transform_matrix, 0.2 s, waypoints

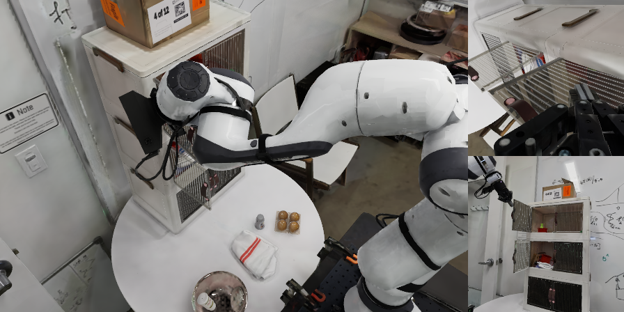R 615 145 763, 61 -24 -76, 74 -18 65, 1. Camera 5 539 1357, 48 -50 -72, -72 -69 0
matrix: 0.294 0.739 0.606 0.615 0.953 -0.179 -0.244 0.145 -0.072 0.650 -0.757 0.763; gripper: 0.001

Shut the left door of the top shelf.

matrix: 0.247 0.748 0.616 0.599 0.958 -0.093 -0.271 0.096 -0.146 0.657 -0.740 0.756
